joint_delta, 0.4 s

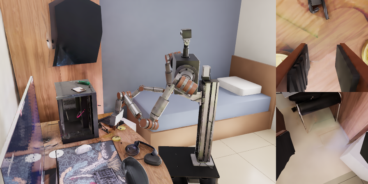R joints -102 78 112 -100 25 46 -10, 660 -452 -55, 74 2 -67, 1 -100 -2, 72. L joints -118 -77 129 -100 -24 104 -37, 631 276 57, 16 -5 -99, -30 -95 0, 26. Torso joints 569. Base. Camera 366 1987 988, 5 -94 -34, -100 -5 0

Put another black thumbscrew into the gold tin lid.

L479599478534376422779499 B500500500
